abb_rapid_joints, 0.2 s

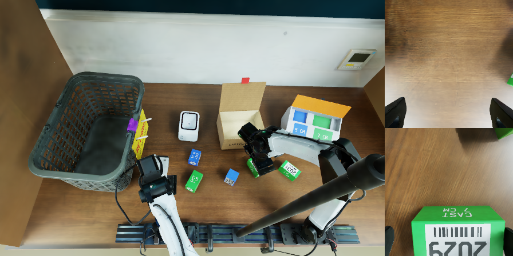R joints 34 106 65 -52 15 105, 279 -106 51, 12 -22 -97, -92 -38 -2, 96. L joints 24 41 29 -54 9 22, 166 295 104, 42 1 -91, 2 -100 0, 75. Camera -119 211 940, 54 -3 -84, 0 -100 4
T_ROB_R: MoveAbsJ [34.3,106.0,65.4,-51.7,14.6,104.9], vmax, fine, tool0;
T_ROB_R: g_MoveTo 95.8;
T_ROB_L: MoveAbsJ [23.8,41.1,28.5,-53.8,9.0,22.1], vmax, fine, tool0;
T_ROB_L: g_MoveTo 75.5;

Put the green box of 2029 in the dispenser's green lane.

T_ROB_R: MoveAbsJ [33.5,107.2,62.0,-48.4,14.7,102.5], vmax, fine, tool0;
T_ROB_R: g_MoveTo 95.9;
T_ROB_L: g_MoveTo 75.6;
